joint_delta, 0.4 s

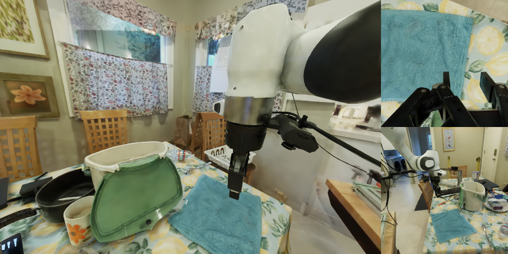R joints -2 12 18 -132 -12 142 28, 498 132 215, -2 -7 -100, 3 100 -7, 40. Camera 495 430 436, 39 -88 -27, -91 -41 4

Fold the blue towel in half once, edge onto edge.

R508611477559465559538499
